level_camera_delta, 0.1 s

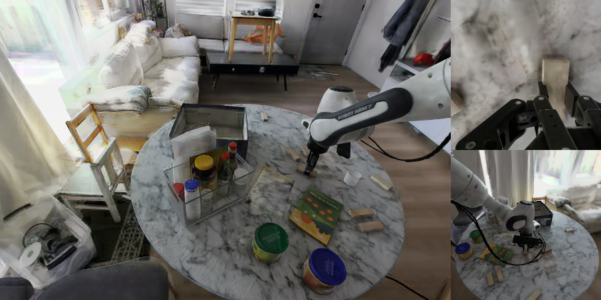R 366 593 626, 1 100 0, -43 0 -90, 24. Camera 609, 4 63 78, 100 -6 0

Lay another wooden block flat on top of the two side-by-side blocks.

R500459499500500500477
